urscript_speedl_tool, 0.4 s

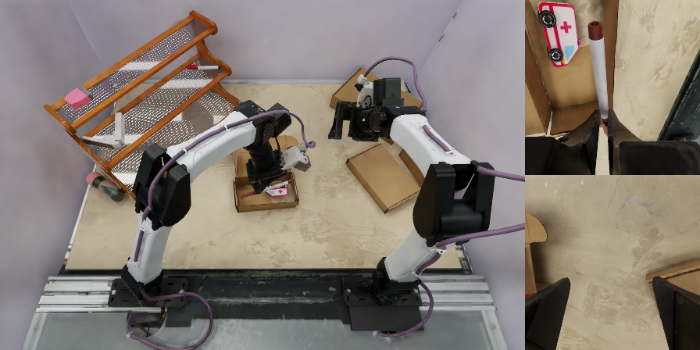R 249 732 543, -29 77 57, 95 28 11, 87. L -2 756 376, 25 94 -22, 13 -26 -96, 8. Camera 861, 0 88 48, 100 -1 0

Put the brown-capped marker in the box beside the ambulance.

speedl(in_tool([0.000, 0.000, 0.000, 0.00, 0.00, 0.00]), a=5) # right
rq_move(2) # right
speedl(in_tool([-0.001, -0.002, 0.016, -0.01, -0.02, -0.01]), a=5) # left
rq_move(255) # left
